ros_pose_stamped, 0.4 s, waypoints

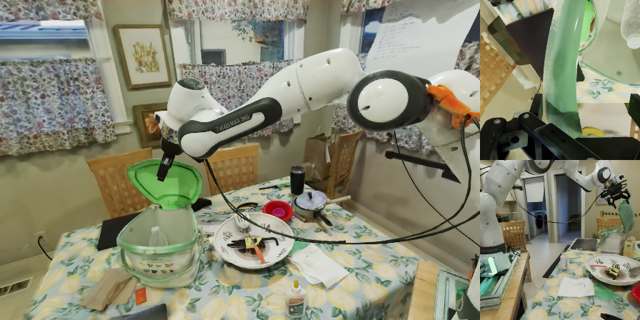R 854 183 404, 57 4 -82, -55 76 -34, 88. Camera 161 560 711, 63 -69 -36, -76 -65 -6
pose: {position: {x: 0.8544, y: 0.1828, z: 0.4041}, orientation: {x: -0.334, y: 0.894, z: -0.085, w: 0.285}}
gripper: {position: 0.0876}

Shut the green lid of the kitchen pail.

pose: {position: {x: 0.8188, y: 0.2236, z: 0.3750}, orientation: {x: -0.343, y: 0.864, z: -0.189, w: 0.316}}
gripper: {position: 0.0874}
